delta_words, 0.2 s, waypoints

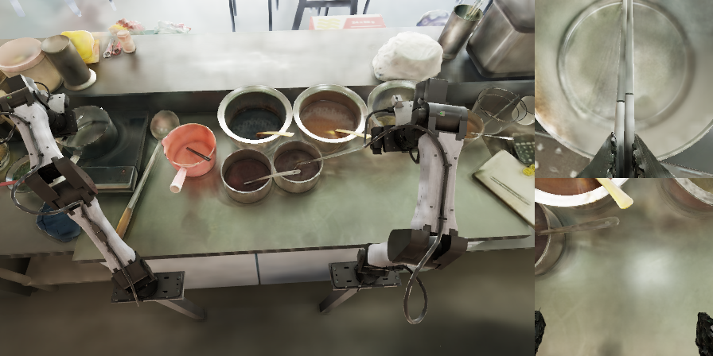R 329 660 487, -2 90 44, 100 0 5, 94. L -633 767 619, -11 91 39, 97 2 24, 10. Camera 959, 0 87 50, 100 0 0

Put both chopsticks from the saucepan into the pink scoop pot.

L up 31 near 4 tipaway 4 tipleft 2 close 10
